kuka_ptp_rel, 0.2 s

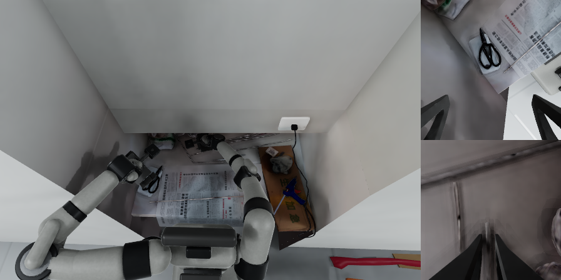R joints -46 -4 -51 -40 -25 4 -53, 562 60 15, 11 35 -93, 93 28 22, 14. L joints -103 93 -81 -138 74 71 -13, 277 253 344, 31 0 -95, -63 -75 -21, 89. Camera -90 -43 1241, 50 3 -87, 3 -100 -2

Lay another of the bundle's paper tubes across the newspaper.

R: PTP_REL {A1 0.29, A2 -0.61, A3 0.78, A4 0.90, A5 -0.98, A6 -0.47, A7 0.06}
R: GRIP(13.3)
